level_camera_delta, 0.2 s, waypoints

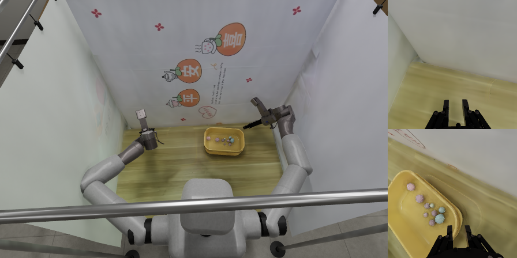R 304 1159 729, -54 82 19, 75 37 54, 21. L -299 1120 687, -22 71 67, 95 0 31, 22. Camera 1295, -2 85 53, 100 2 0

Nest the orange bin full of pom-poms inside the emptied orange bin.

R526472503501501499499 L500500500500500500501
